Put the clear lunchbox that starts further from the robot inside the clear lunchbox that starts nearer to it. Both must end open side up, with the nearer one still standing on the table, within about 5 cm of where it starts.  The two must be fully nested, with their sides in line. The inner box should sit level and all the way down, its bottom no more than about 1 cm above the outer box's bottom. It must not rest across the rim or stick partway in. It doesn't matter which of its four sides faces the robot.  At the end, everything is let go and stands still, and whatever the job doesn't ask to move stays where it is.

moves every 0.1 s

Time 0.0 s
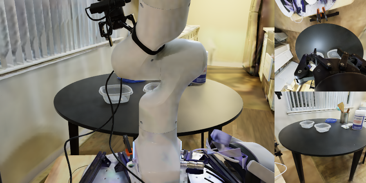C518 R483536510525597507404523516087e503456392

R503504510500500501465
R506509520500500502465
R512517538499501503468
R518524552498501504478
R522529566497501505487
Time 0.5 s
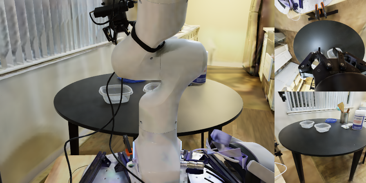C518 R486541518522597508404520518054e503454400

R523532575497501506500
R523534580497501506500
R522536581496500507500
R521537581496500507500
R521538582497500507500
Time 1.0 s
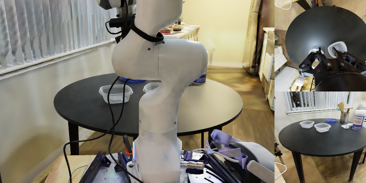C518 R493553541514599505403513520052e504451425

R521539581497500506500
R521541580497500506500
R520544579498500506500
R521546579498500506500
R521549577498500506500
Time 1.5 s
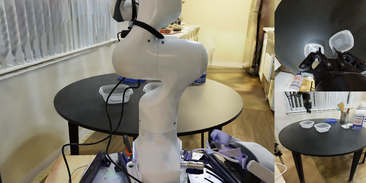C518 R501571568505600501403505523052e511460457

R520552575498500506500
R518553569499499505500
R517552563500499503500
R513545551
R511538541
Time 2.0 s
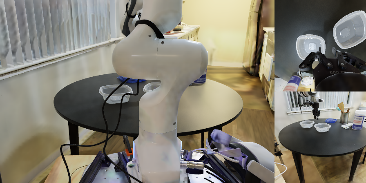C518 R507589586500600499403500524052e516474478

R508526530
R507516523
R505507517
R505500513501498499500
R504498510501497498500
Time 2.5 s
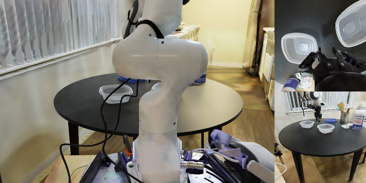C518 R508598592499600499403499524052e517482484

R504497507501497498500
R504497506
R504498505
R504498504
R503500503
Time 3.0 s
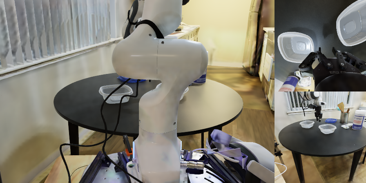C518 R508597594500600501402500522052e517482484

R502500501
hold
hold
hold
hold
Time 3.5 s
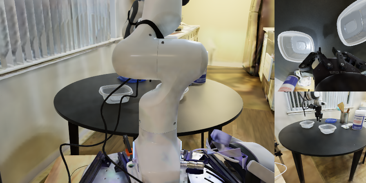C518 R509597594500600501402500522052e517483485

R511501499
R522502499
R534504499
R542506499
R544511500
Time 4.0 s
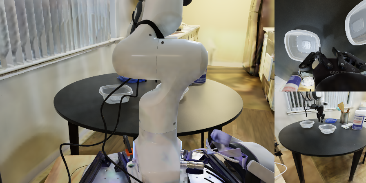C518 R519598594502600500402502521052e520483485

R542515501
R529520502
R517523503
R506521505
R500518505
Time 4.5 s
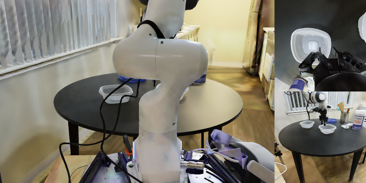C518 R529604593502600498402502521052e524486486

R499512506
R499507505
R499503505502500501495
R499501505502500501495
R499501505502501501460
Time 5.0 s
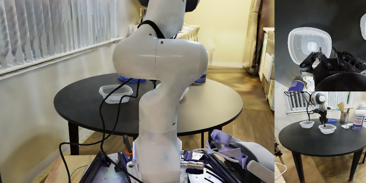C518 R529607593501600498402502521046e524488487

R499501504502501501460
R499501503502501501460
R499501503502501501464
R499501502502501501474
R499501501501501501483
